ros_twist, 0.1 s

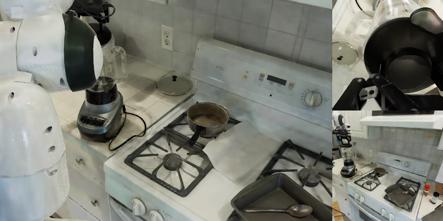R 359 612 397, 18 28 -94, -84 54 0, 64. Camera 6 -371 827, 44 67 -60, 84 -55 0

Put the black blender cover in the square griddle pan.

twist: {linear: {x: -0.005, y: -0.104, z: 0.147}, angular: {x: 0.05, y: -0.03, z: 0.00}}
gripper: {position: 0.025}
